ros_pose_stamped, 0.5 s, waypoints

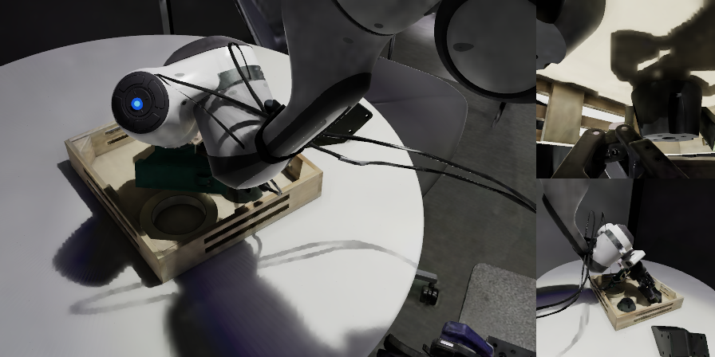R 667 -266 28, 20 -70 -68, 96 27 0, 57. Camera 250 410 650, 30 -67 -68, -91 -41 0
pose: {position: {x: 0.6670, y: -0.2661, z: 0.0284}, orientation: {x: 0.553, y: 0.731, z: -0.240, w: 0.319}}
gripper: {position: 0.0570}

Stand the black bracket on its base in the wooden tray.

pose: {position: {x: 0.6709, y: -0.2668, z: 0.0259}, orientation: {x: 0.550, y: 0.731, z: -0.243, w: 0.322}}
gripper: {position: 0.0763}
